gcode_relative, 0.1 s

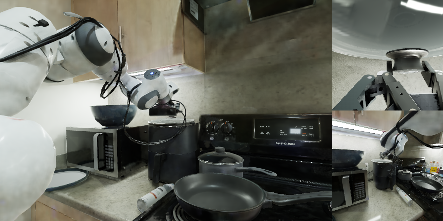R 878 207 297, 83 23 -51, -26 97 1, 47. Camera -26 -313 318, 85 52 0, 52 -85 -3

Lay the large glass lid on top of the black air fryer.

G91 G1 X0.6 Y0.1 Z-0.2 A0.0 B0.0 C0.0 S7.3
